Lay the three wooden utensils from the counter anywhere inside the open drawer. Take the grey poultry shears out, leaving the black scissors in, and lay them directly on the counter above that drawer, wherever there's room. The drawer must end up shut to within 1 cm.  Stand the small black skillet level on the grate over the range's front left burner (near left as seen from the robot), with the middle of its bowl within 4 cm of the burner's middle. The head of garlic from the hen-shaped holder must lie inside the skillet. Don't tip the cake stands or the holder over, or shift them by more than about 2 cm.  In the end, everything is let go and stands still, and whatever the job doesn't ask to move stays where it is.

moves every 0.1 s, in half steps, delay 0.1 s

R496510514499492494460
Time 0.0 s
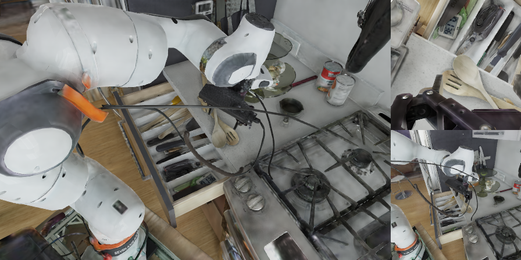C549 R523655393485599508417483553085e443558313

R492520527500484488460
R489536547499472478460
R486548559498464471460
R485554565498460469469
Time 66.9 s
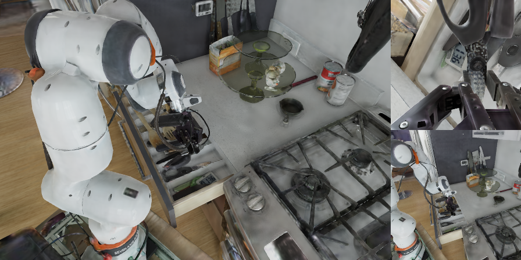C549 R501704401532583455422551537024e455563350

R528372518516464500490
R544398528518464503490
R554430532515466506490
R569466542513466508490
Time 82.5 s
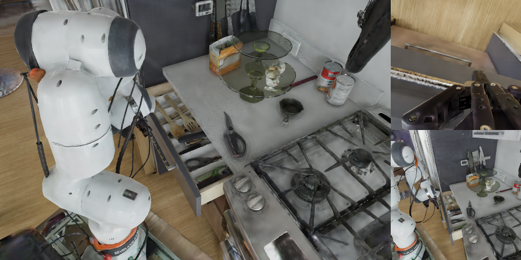C549 R451718433513599511431501572000e452565357

R593516560505510495500
R600516563507510495500
R591516557507508495500
R599516560507508495500
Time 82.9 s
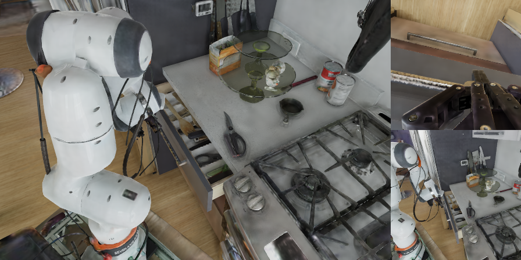C549 R462718439516598513434501576000e455567360

R602516563505510495500
R593518558505508497500
R591518557505506497500
R589518555
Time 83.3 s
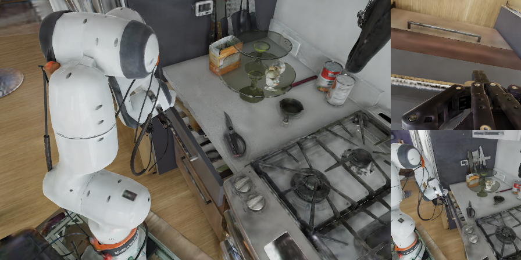C549 R471718444519597515438500579000e457569362

R570518544
R567520542500498498500
R561520537
R558522534
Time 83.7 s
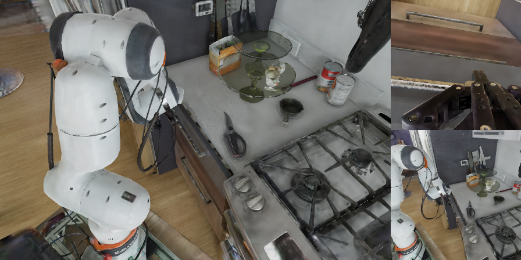C549 R479718449520597516440499580000e460570364

R551522527
R549522527
R545522525
R543522522
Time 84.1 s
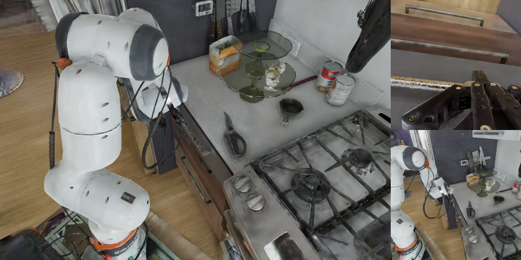C549 R483717451520597516440499580000e462571366

R543522522
R543522522
R543522522
R538522519
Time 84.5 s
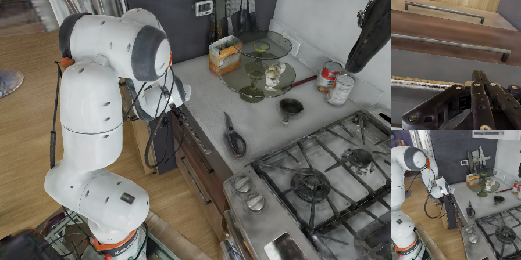C549 R486717453520596517440499580000e463572366

R534522517
R528522514
R525524512
R523524511
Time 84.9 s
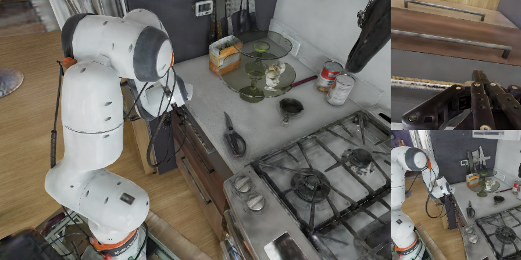C549 R487717454520596517440499580000e464573367

R523524511
R523522509
R519516507
R513508506
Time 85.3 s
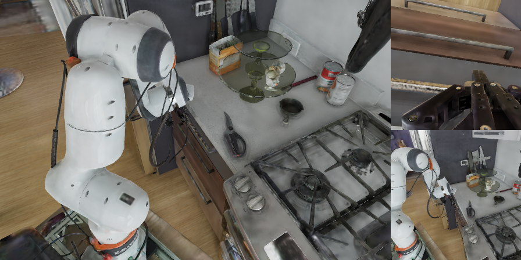C549 R489720455520597516439499579000e464574368

R500500500
R500500500
hold
hold
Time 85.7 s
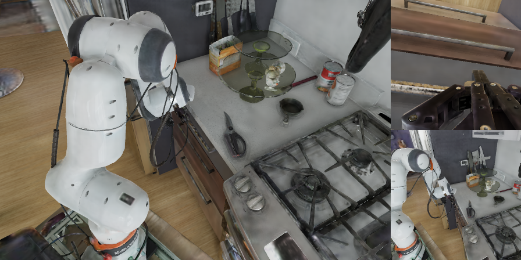C549 R489720455520597516439499579000e465574368

R478478483
R458458466
R463416444502496498500
R473378421504494499500
R495350404507492497500
R503380409505494497500
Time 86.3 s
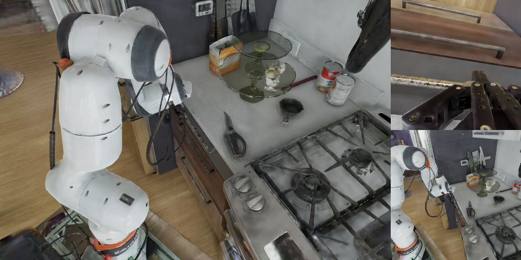C549 R486709453518597519437496578000e461569360

R512378403505492495500
R519384398505488495500
R527376395507486495500
R552380388511480493532
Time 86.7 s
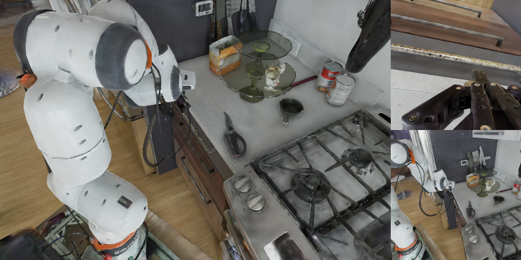C549 R491692444518596523433495574000e453561342

R573390383515476494532
R576424390517476494528
R568454403517478496519
R556476421516478498510
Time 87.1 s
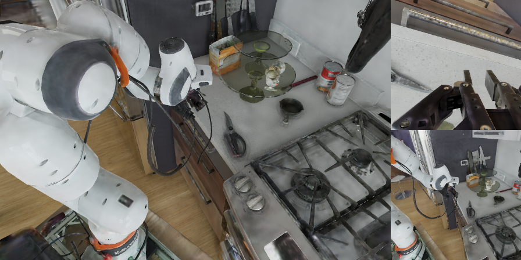C549 R506677431518593532425492566030e448557326

R530490448514482498500
R532494456514482498500
R538494459516480498500
R549494452518480499500
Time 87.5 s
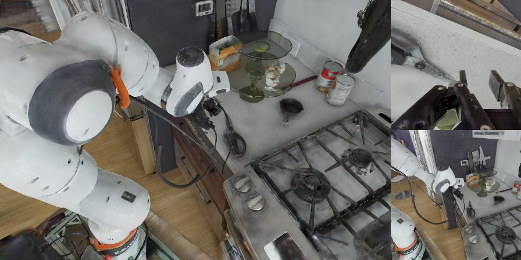C549 R516676424516591538419490558032e450558319

R536494459516484498500
R538494461516484498500
R539492465518482499500
R550490463520480499500
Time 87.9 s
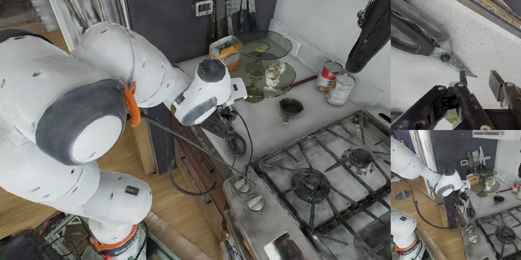C549 R527675417514588545415488551032e456558314

R538490471516484500500
R544490478516484500500
R546492486516484502500
R558494488516482504500
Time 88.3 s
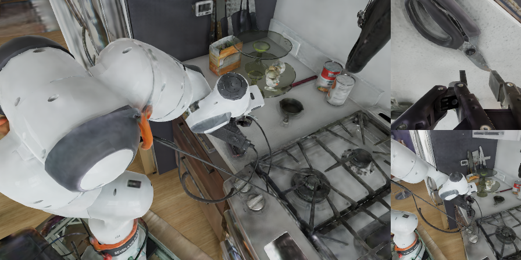C549 R536674412513585550411488544032e461560309

R544496492514486504500
R549496499512486504500
R554500506512486504500
R565502509512486504500
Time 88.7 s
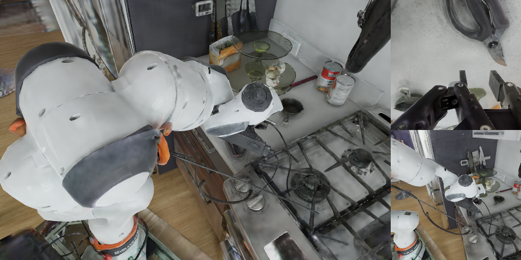C549 R547673409511583555408487538032e467562307

R551504509509490505500
R554506516507492505500e552516515
R559510523507494505500
R571514528505494505500
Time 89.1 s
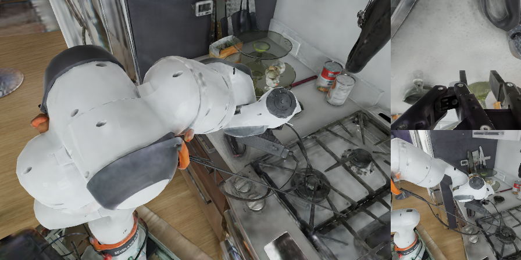C549 R558673409508581558407486534032e475564308

R557514524503496505500
R559516526503496505500
R564518531503498505500
R574524535501498504500
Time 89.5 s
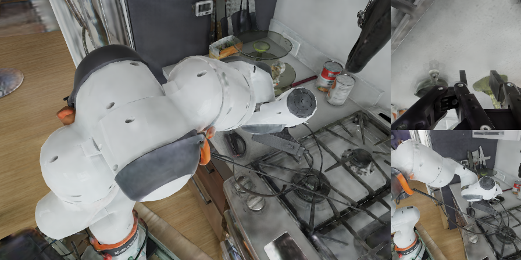C549 R570673411508580559407486533032e482567312

R556524532503496507500
R555532538503498508500
R555538542503500510500
R556540544503500510500
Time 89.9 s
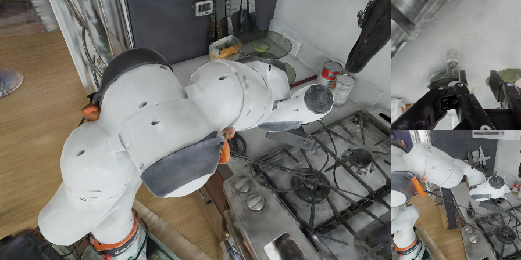C549 R580673414509580559406487531032e489571315

R550542545503500510500
R533538537503502510500
R523540538501502508500
R513540536499502508500
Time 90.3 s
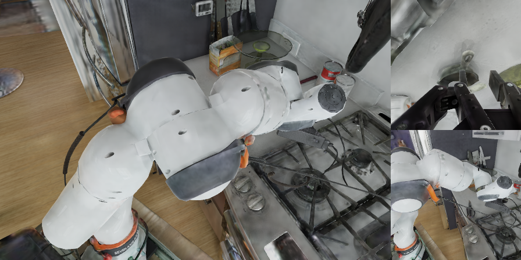C549 R589675419508579560406486530032e497576317

R509540536499502508500
R505540533499502508500
R506538529499502508500
R504540527499502508500
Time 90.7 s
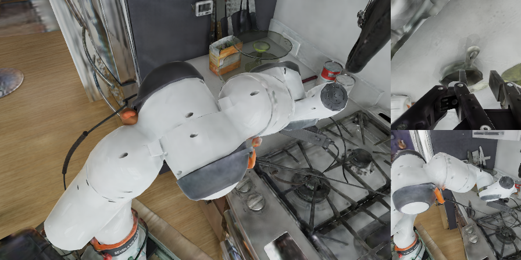C549 R591676422507579561406486530032e500578318

R504540527497502508500
R504540527497502508500
R501536522497502508500
R497534518497502508500
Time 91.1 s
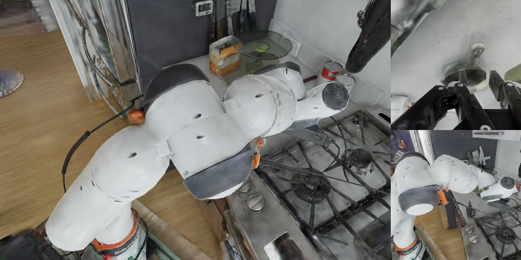C549 R593677425507579561406485530032e502580319

R494532513497502508500
R492532511497502506500
R492532511497502506500
R490532511497502506500
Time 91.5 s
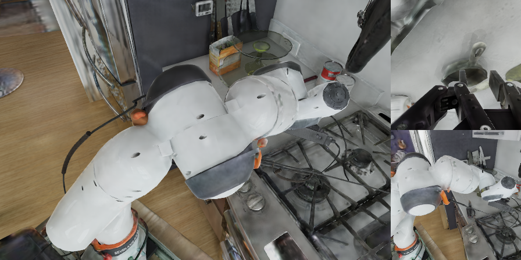C549 R593678425507579560406485530032e503581320

R492528511499502506500
R497518508
R501508504
R504500501
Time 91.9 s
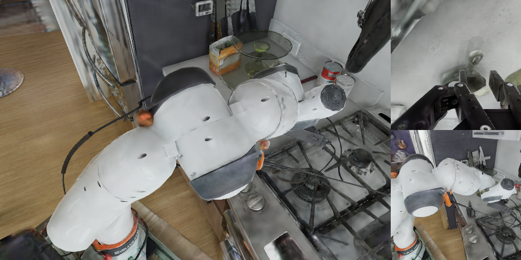C549 R591682426504580560406482530032e505583320

R504496499
R502494498
R500496498
hold
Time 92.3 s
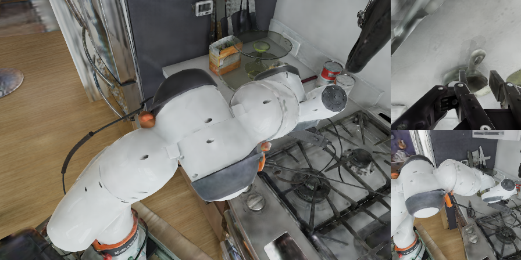C549 R592682426505580560407482531032e505583320

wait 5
R496498499
R496498499
R496500499
R496500499
R496500499
R496500499
R496500497
hold
hold
hold
hold
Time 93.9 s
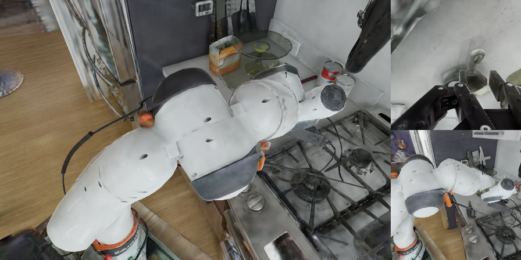C549 R592682426505580560406483531032e505583320

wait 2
R501516510
R499528520
R501532524
R504538531
R508540531500502500500
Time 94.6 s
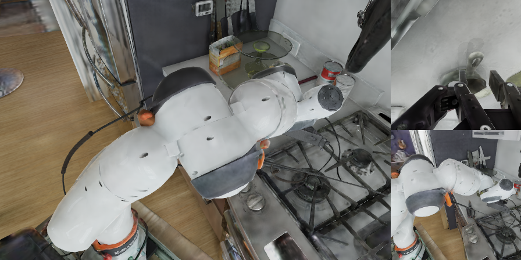C549 R591683428505580560406483531032e505583321

R510534528
R512532526
R513528524
R515526522
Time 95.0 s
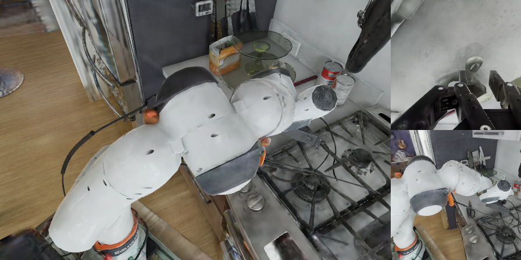C549 R590687430506581559407484532032e506585323

R517526523
R519528525
R518528527
R519522525
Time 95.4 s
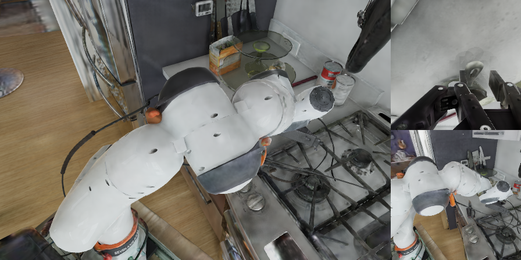C549 R590689431506581559407484532032e507585324

R519518521
R520514519
R520512517
R518512517
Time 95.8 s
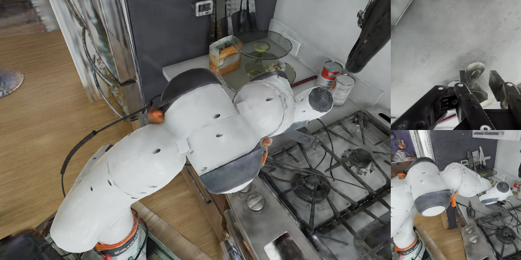C549 R590690432506581559407484532032e508587325

R516512514
R510510512
R505506505
R502500502
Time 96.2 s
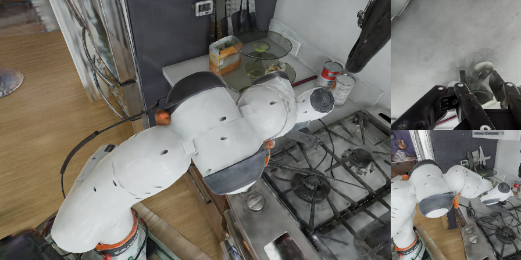C549 R592692434506580560407483532032e510589326

R500496498
R496494497
R496496497
R494496497
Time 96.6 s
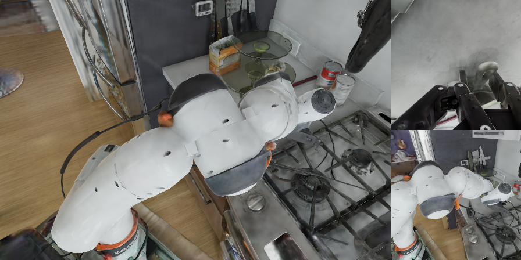C549 R593692434506580560407483532032e511590326

R494496497
R494496497
R494496497
R494496497
R495496495
R495498495
R497498495
R496500497
R496502497
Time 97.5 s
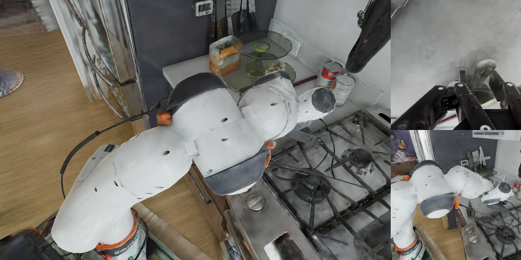C549 R592691434506580560407483531032e510589326

R496502497
R496502497
R496502497
hold
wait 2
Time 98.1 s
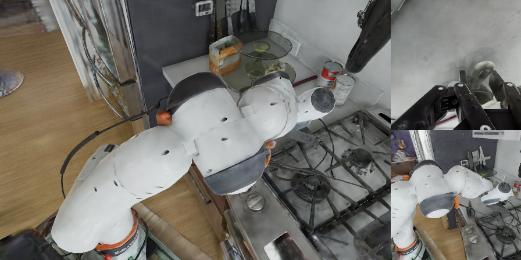C549 R592692434505580560407483531032e510589326

hold
hold
hold
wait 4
R502500500502500500468
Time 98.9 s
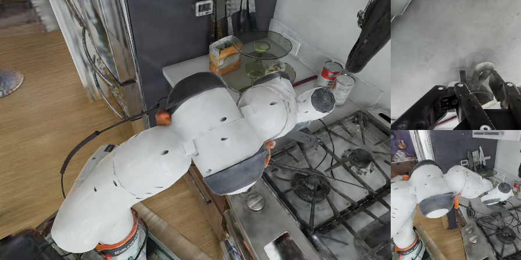C549 R592692434506580559407483532032e510589326

R502500500502500500468
R502500502502500500472
R500500502502500500481
R499500504502500500482
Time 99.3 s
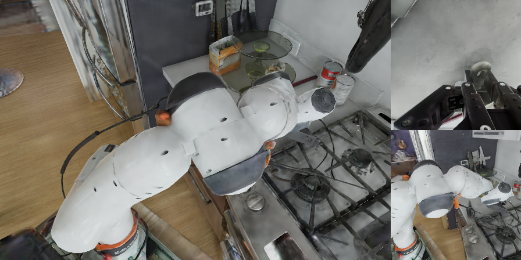C549 R592692433506580559407483532018e510589325

R499500504502500500482
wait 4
R501482490
R499464476
R500440456
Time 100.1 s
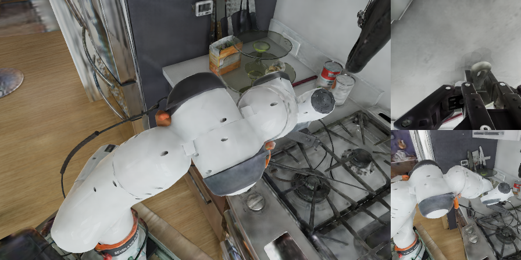C549 R592691433506580560407482532018e509588324

R499422437
R496418431
R491422432494496499490
R487446452492496499490
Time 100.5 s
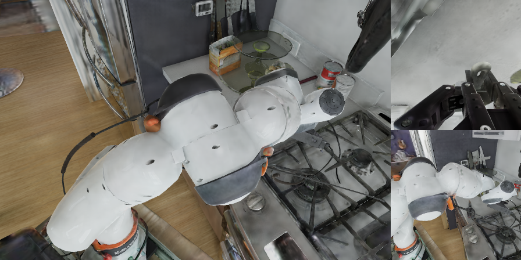C549 R593680425506578562408481533018e506584319

R486470472492496499490
R486486488494494499490
R486494496496494499490
R492494497
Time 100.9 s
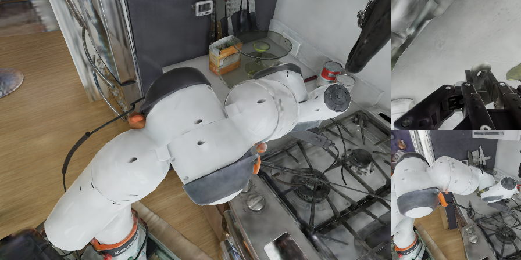C549 R592677422507579561407482533018e502581317

R497492495
R499490494
R501492494
R503494496
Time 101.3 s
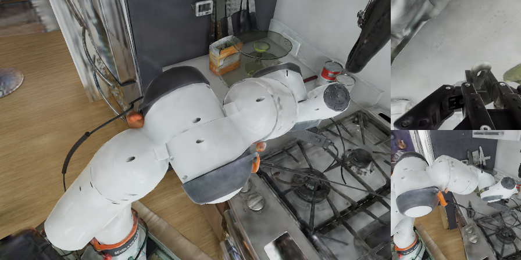C549 R591677422506580560407483532018e502580318

R502496498
hold
hold
R502504500
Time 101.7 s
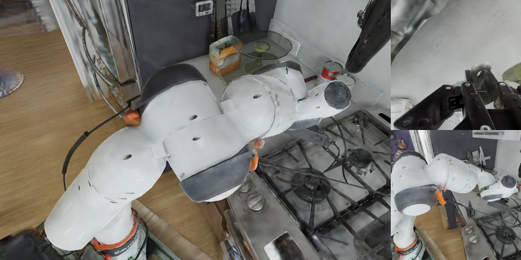C549 R591676422506580560407483531018e501579317

R504504501
R502498470
R502492442
R501490437
R495486424
R489484420
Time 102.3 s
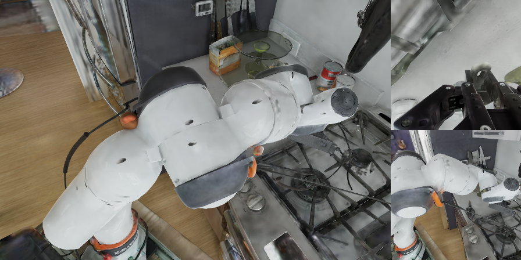C549 R593675413506580560407483532018e499578314

R484484413
R483486431
R484490427
R484494425
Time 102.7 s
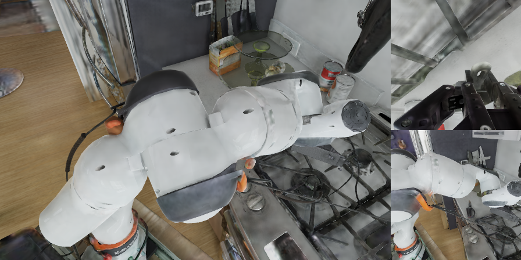C549 R593673400506580560407483532018e494575308

R483496417
R485496431
R488498428e471490464
R488500428e471494462
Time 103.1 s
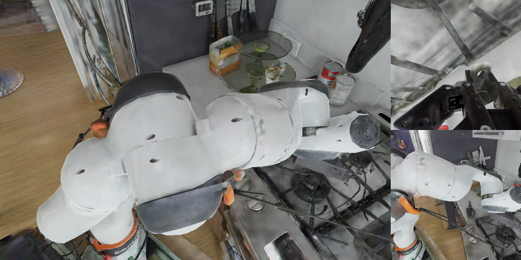C549 R593673388506580560407483532018e490573303

R487500417
R489502432
R490502428
R490500426
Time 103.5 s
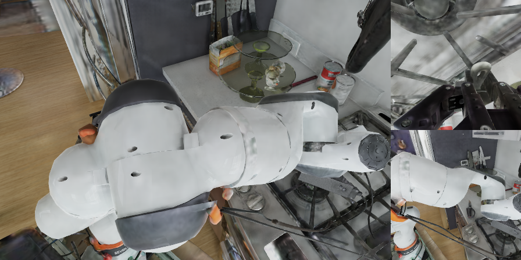C549 R592673376506579560407482532018e486573298

R489500420
R491500434
R492500430
R492500426
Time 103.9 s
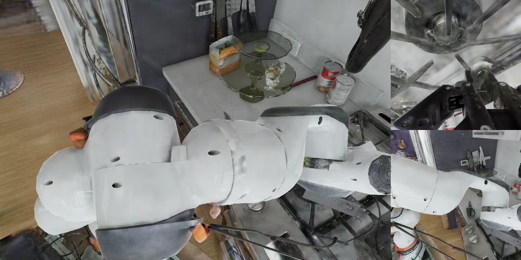C549 R592673365506579560407482532018e484572295

R491500424
R491500434e478504467
R494508445e486508468
R494512459
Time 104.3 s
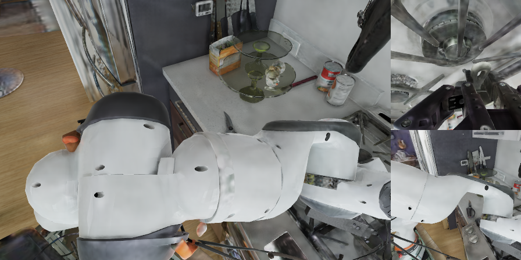C549 R591673352506580560407483533018e481572292

R494516471
R495518477
R498522486
R499524494
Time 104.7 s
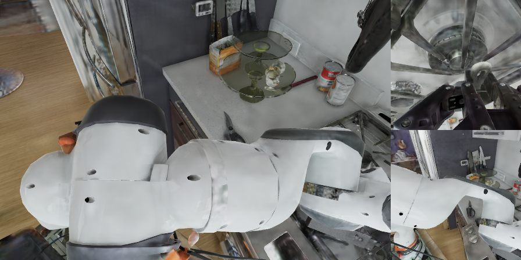C549 R591675347506581559407483533018e479572290

R502526498
R504528503
R506528503
R507528505
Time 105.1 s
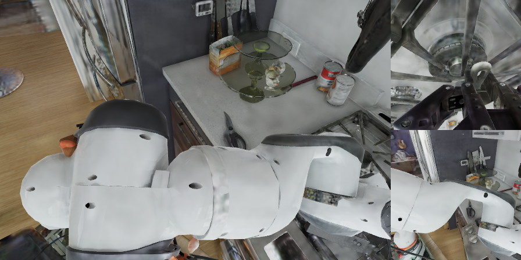C549 R590677346505581559407482532018e480573289

R509522507
R511518508
R513514510
R513512508
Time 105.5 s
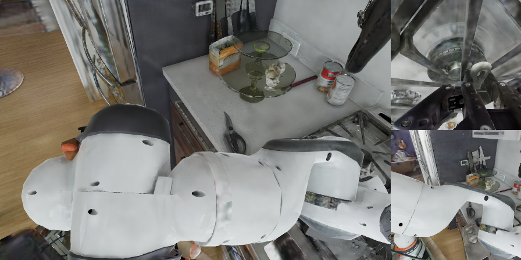C549 R589679346504580560407482531018e480574288

R513512508
R513512508
R511510508
R507508507
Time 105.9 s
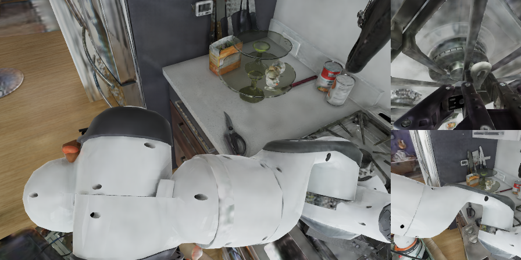C549 R590679346505580559406483531018e481574288

R506504503
hold
hold
R502496498
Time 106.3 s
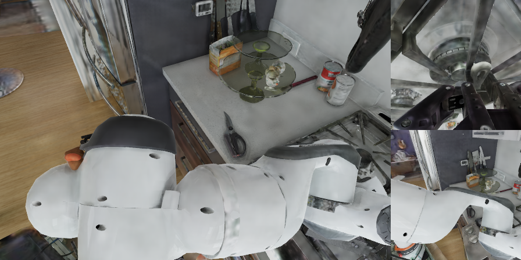C549 R591681347506579560406483531018e482576286

R500496498
R500496498
R500496498
R500496498
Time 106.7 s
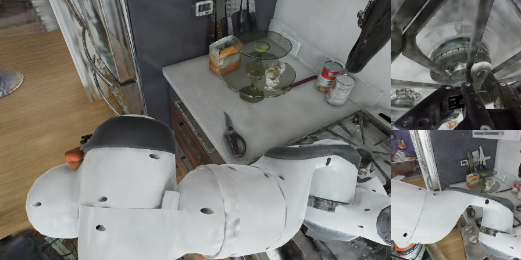C549 R591681347506580560407483531018e482576286

R500496500
hold
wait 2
R498498500500500500514
R498498500500500500514
